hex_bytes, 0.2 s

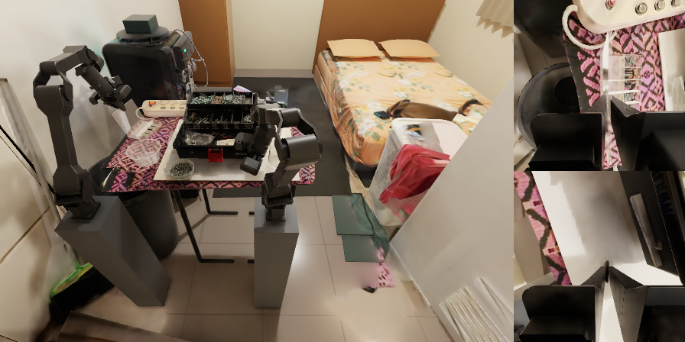R -13 603 644, -25 96 14, 31 -6 95, 4. L -572 535 917, 32 94 13, 93 -28 -24, 1. Camera 628, 0 70 71, 100 0 0

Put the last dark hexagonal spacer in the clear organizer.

8127FF795800800800FFF800800800800800800FFF
